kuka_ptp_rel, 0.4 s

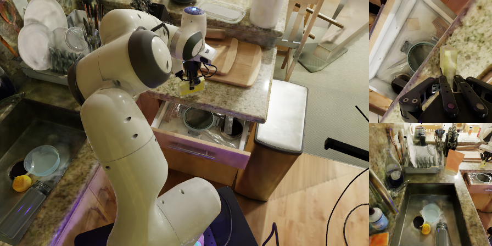R joints 16 39 -47 -104 36 127 41, 582 -276 212, 1 0 -100, 100 0 1, 11. Camera -162 22 1003, 57 -21 -80, -33 -94 1

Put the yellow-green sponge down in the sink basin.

PTP_REL {A1 7.79, A2 -5.40, A3 -1.31, A4 -7.40, A5 -2.91, A6 3.71, A7 0.41}
GRIP(0.0)
